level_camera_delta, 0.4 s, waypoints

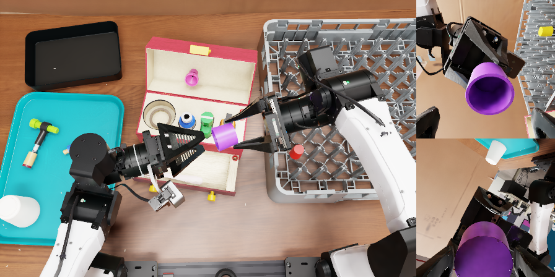R 55 608 226, -93 32 -17, 31 47 -83, 43. L -17 604 202, 96 2 29, -2 100 -2, 69. Camera 907, 1 94 33, 100 -1 0

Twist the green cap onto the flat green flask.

R499494501502499502495 L501501501500499500501
